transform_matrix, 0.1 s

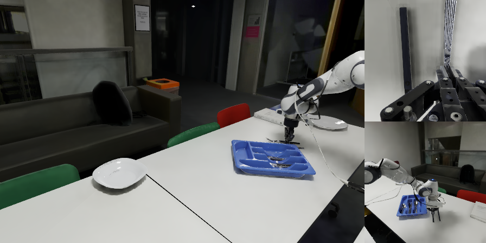R 632 -340 18, -1 1 -100, -65 76 2, 7. Camera 81 898 615, 72 -59 -37, -63 -78 3
matrix: -0.762 -0.647 -0.012 0.632 -0.647 0.762 0.010 -0.340 0.003 0.015 -1.000 0.018; gripper: 0.007

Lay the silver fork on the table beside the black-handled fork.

matrix: -0.753 -0.658 -0.002 0.638 -0.658 0.753 0.006 -0.343 -0.002 0.006 -1.000 0.019; gripper: 0.000
